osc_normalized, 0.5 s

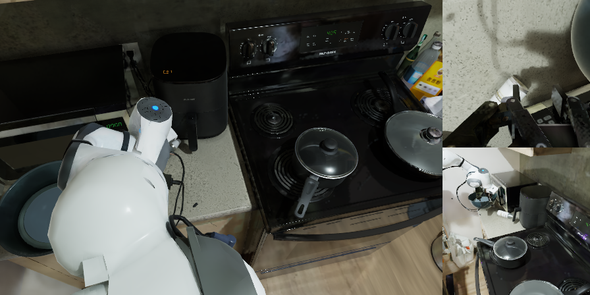R 606 119 154, 17 32 -93, 13 93 34, 43. Camera 139 -34 887, 56 -13 -82, -23 -97 0

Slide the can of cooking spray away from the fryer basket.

[0.312, -0.173, -0.154, 0.112, -0.343, -0.073, -0.16]
